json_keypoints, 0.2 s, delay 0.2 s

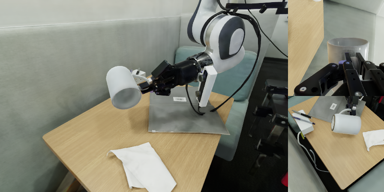R 543 167 151, 62 76 -22, -4 31 95, 15. Camera 350 491 353, 44 -73 -52, -86 -51 0
{"arm": {"points": [469.4, 76.2, 176.8, 544.0, 161.7, 134.1, 542.5, 172.5, 167.4]}}

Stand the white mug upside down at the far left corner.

{"arm": {"points": [531.4, 103.5, 163.4, 605.3, 190.9, 125.8, 595.3, 202.6, 138.7]}}
